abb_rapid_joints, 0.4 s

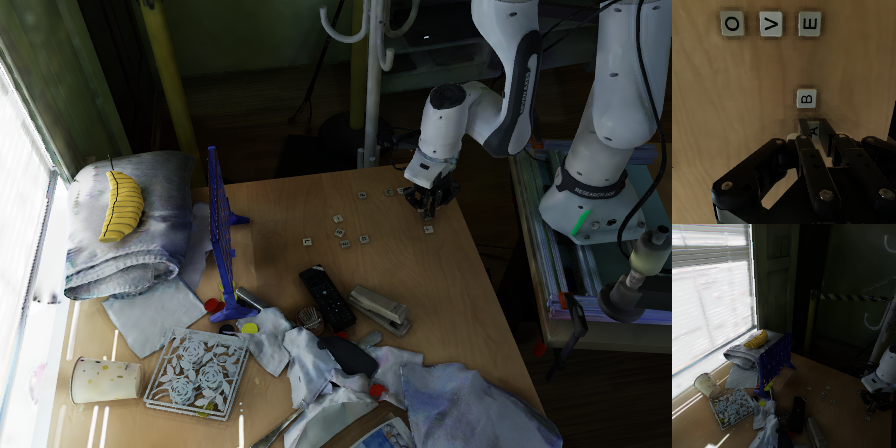R joints -17 15 3 -163 -53 178 -65, 315 -19 20, -1 -3 -100, -97 -23 2, 17. Camera 483 876 1020, 4 -65 -76, -100 -6 0
MoveAbsJ [-17.5,15.3,2.5,-162.7,-52.7,177.7,-65.0], vmax, fine, tool0;
g_MoveTo 16.9;

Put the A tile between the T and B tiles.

MoveAbsJ [-18.8,17.3,2.5,-161.4,-57.1,180.0,-61.4], vmax, fine, tool0;
g_MoveTo 0.0;
